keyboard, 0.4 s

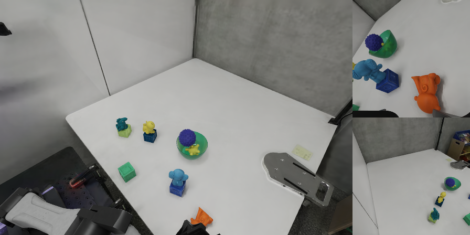R 63 657 157, 22 42 88, 67 59 -45, 74. Camera 741, 1 69 73, 100 -1 0

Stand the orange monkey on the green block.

> d15 f19 s12 q3 l15
